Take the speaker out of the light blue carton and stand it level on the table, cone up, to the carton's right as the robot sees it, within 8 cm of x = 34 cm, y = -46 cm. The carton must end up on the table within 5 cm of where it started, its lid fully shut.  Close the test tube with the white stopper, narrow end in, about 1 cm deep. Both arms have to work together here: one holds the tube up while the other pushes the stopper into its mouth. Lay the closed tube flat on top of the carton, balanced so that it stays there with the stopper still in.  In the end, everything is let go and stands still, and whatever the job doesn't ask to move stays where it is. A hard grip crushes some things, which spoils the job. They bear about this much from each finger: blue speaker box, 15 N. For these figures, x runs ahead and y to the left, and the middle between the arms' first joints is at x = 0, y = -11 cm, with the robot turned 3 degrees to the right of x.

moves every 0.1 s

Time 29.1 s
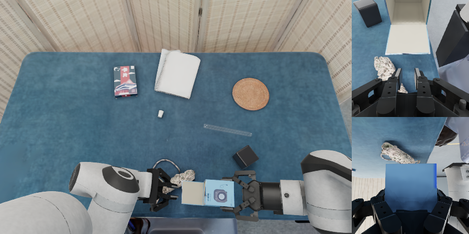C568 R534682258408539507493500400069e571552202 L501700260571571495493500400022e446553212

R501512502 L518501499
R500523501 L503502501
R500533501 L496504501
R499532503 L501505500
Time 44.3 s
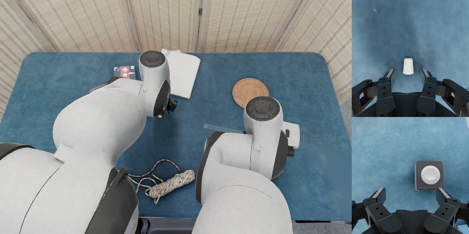C568 R576693293532594493480500402084e519565210 L485712341500600500403500525044e462580249

R489502524502500510500 L500505500
R482502533503500513500 L500509500
R489501533503500513460 L500509500
R489504532502501512460 L500506501
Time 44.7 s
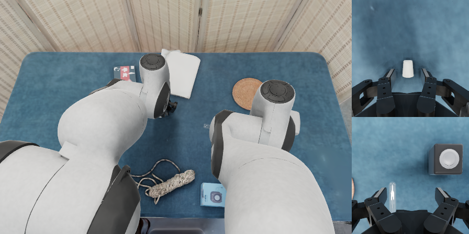C568 R570693305516599497479500402076e528563217 L485715341500600500403500525044e462581251

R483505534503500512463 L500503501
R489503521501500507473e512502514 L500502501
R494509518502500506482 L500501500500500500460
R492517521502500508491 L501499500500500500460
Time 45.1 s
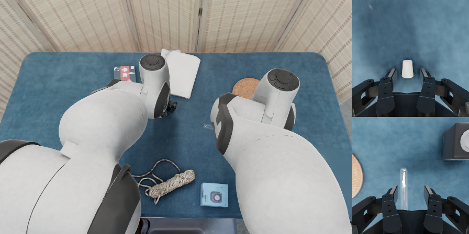C568 R564696314504600499480500402044e531565224 L484715341500600500403500525035e463581251

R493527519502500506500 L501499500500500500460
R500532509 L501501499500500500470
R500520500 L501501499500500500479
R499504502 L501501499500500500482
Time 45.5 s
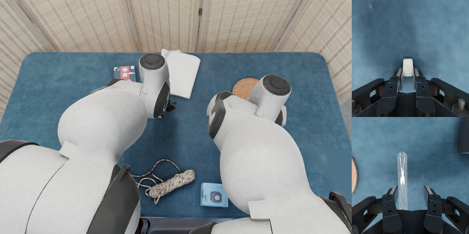C568 R563707317501600499480499402044e529571232 L484715341500600500403500525017e462581250

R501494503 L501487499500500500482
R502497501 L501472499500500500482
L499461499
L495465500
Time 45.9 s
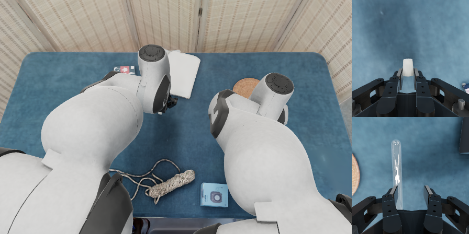C568 R563705318500600499480500402044e530570232 L485704341501600500403501526017e461576247

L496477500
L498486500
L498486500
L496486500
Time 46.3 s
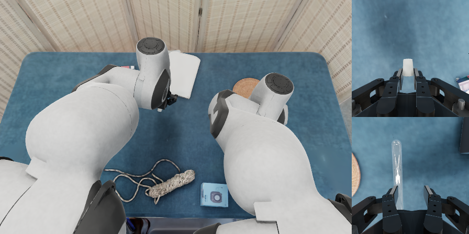C568 R563705318500600500480500402044e530570232 L486698341501600500403501526017e460573244

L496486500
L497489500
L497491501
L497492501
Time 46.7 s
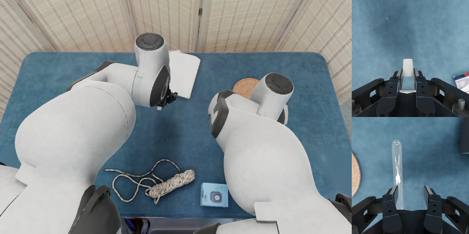C568 R564705318500600500480500402044e530570232 L485695341501600500403501526017e459571242

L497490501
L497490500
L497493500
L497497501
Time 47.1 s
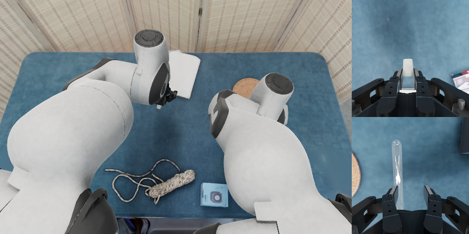C568 R564705318500600500480500402044e530570232 L485692341501600500403501526017e458570241

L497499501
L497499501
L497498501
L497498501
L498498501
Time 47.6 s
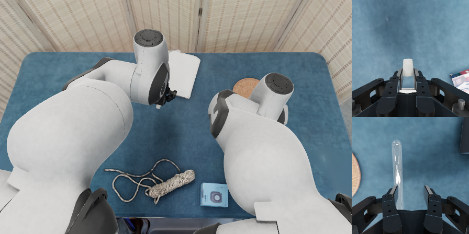C568 R564705318500600500480500402044e531570232 L485692341500600500403500525017e458570241

hold
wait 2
R513496504 L500500500500484500490
R526492507 L500500500500469500490
R536490510 L501500500500464501490
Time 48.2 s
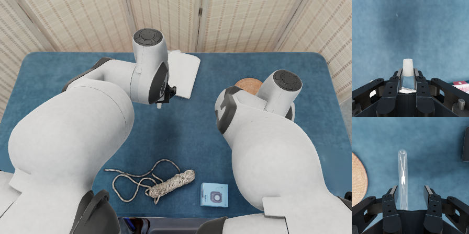C568 R570703320501600500479500402044e532571234 L484691341500600500400500495017e459570241

R534491509499498501500 L501501500500464500490
R516510506 L501501500500464500490
R503527502 L500501500500464500490
R496534500 L502502496498476501490
